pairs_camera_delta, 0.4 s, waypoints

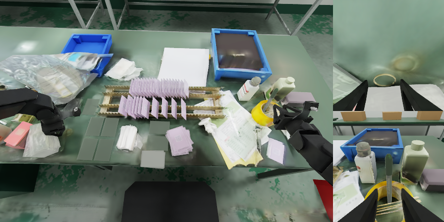R 458 -15 595, 1 -70 71, 100 1 0, 36. L -476 83 649, -25 59 77, 50 76 -43, 48. Base. Camera 618, 0 -50 -87

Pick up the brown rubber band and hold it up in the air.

R: position x=+0 y=+0 z=+0 grip=+1 | L: position x=-1 y=+2 z=+1 rotation rx=+0.0 ry=+0.0 rz=+0.1 grip=-23 | base forward=+0 left=+0 turn_left=+0.0
